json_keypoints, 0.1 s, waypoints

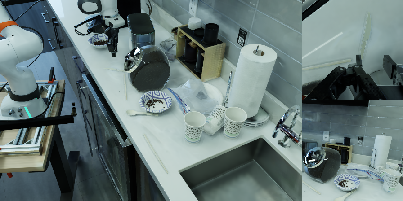R 402 245 108, 4 -4 -100, 18 98 -3, 41. Camera 506 -1091 921, 5 76 -65, 100 -6 0
{"arm": {"points": [397.3, 249.2, 227.9, 396.8, 214.7, 109.0, 407.8, 274.6, 107.2]}}

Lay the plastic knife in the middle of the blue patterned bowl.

{"arm": {"points": [396.4, 235.4, 215.4, 388.2, 206.2, 95.4, 405.6, 264.1, 95.4]}}
